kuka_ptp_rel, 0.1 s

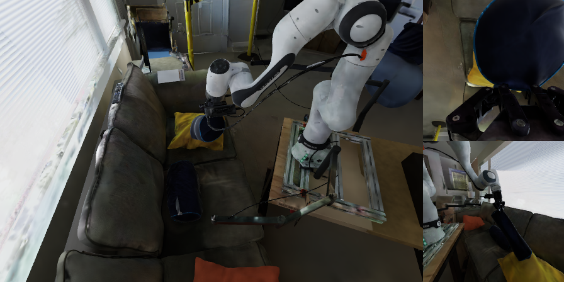R joints 17 -2 -6 -140 -30 143 91, 511 53 685, 20 -29 -94, 82 57 0, 25. Camera 225 790 1360, 24 -62 -75, -93 -36 0

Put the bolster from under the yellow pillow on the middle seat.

PTP_REL {A1 0.29, A2 0.54, A3 0.41, A4 -0.31, A5 -0.51, A6 0.41, A7 1.52}
GRIP(0.0)
